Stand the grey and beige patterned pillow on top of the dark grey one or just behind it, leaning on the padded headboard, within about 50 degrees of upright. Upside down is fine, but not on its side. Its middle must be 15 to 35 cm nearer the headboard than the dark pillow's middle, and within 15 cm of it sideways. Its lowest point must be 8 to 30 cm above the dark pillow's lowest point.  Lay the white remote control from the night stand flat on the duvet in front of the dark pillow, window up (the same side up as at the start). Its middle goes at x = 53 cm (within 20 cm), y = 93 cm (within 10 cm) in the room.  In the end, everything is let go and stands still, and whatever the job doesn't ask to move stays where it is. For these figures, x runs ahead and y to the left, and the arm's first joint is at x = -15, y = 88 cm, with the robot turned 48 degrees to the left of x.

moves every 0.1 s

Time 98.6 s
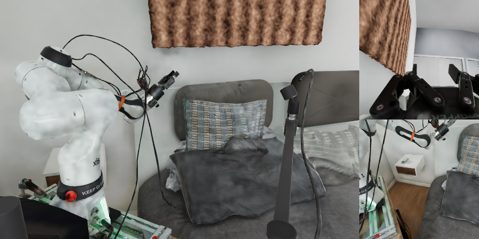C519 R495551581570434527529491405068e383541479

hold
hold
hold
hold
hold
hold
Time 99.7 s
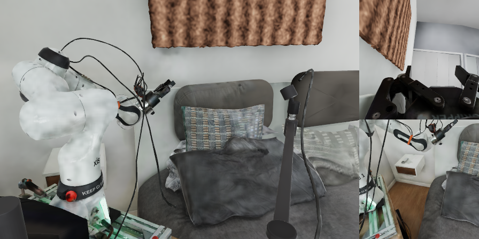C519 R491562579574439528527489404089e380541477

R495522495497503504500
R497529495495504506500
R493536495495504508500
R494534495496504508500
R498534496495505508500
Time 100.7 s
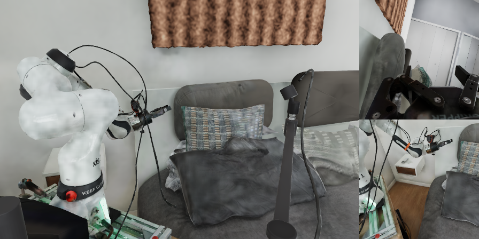C519 R488597575590466526518476405089e383542479

R503536500496503506500e514507510
R504533500497503505500
R503518501498502503500
R502515501
R502517500499502501500
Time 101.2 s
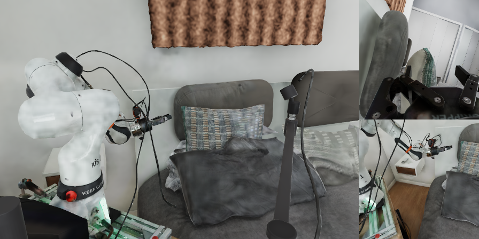C519 R489608575593472525517473405089e386544482

R504520500499502502500
R503515501
R502509500499501501500
R501509500
R502508500
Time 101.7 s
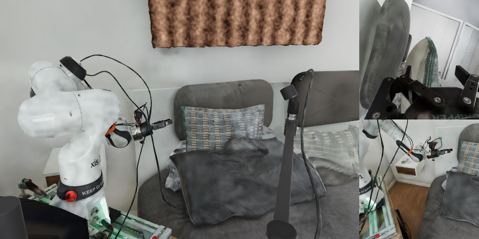C519 R491615575594475524516472405089e388548484

R503509501
R503509500
R502509500
R501506500
R501504500
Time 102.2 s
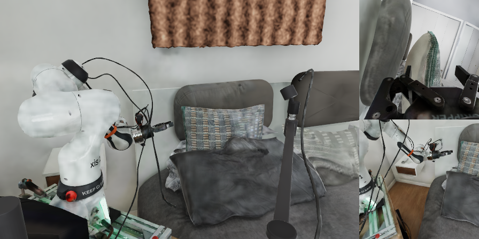C519 R492619575594475524516472405089e390551485

hold
hold
hold
hold
hold
hold
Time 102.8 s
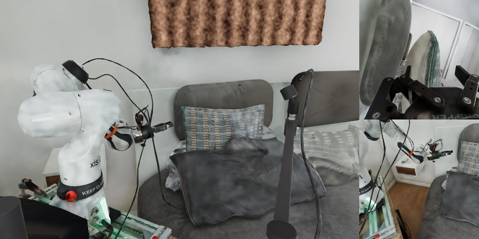C519 R492619575594475523516472405089e390551485

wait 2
R514496503
R528492506
R527494507
R524495508
R521493507
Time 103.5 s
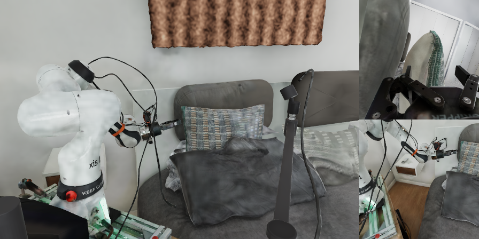C519 R503616578594475522515472405089e395552488

R519494505
R519497505
R514496505
R510497504
R512497504
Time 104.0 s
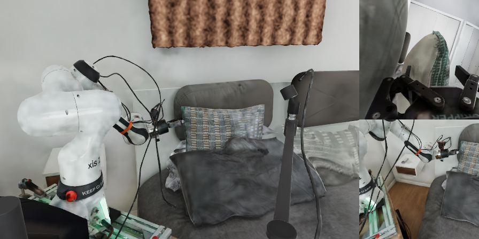C519 R511614580594475523515472405089e400552489

R510497504
R512497503
R508498503
R505498503
R506498502
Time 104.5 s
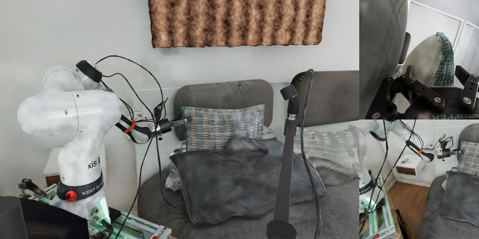C519 R515613581594475523516472405089e402552490

R508498502
R510497502e508496502
R509497502e508495502
R507498501
R503499500
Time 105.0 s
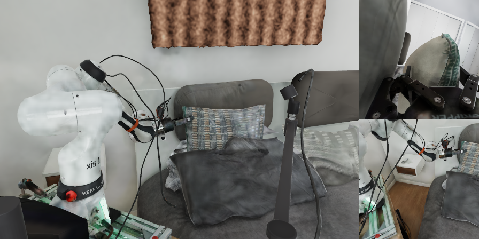C519 R519612582594475523516472405089e405552491

hold
hold
hold
R501499499500500500460
R501499500500500501460
R501499500500500501460
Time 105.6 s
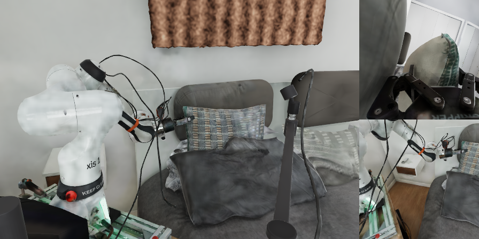C519 R519612582594475523516472405079e405552491

R500500500500500500460
R499500500500500500460
R499500500500500500460
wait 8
R503497501
R506494502500501501490
R510490504500501503490
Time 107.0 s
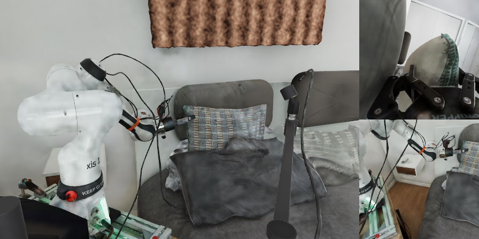C519 R520611582595477523516472405079e406550491

R512487505500501504490
R516485506500501504490
R517484506500501504490
R519481508499501505490
R520479511500501506490
